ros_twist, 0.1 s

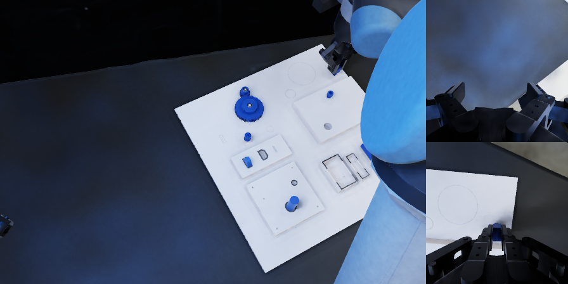R 611 -379 39, 0 0 -100, 34 -94 0, 12. L 334 241 304, -1 -1 -100, -68 -73 1, 85. Camera 148 -1 748, 43 -9 -90, -21 -98 0

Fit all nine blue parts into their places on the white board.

right_twist: {linear: {x: 0.001, y: 0.000, z: 0.052}, angular: {x: 0.00, y: 0.00, z: 0.00}}
right_gripper: {position: 0.000}
left_twist: {linear: {x: 0.000, y: 0.000, z: 0.000}, angular: {x: 0.00, y: 0.00, z: 0.00}}
left_gripper: {position: 0.085}
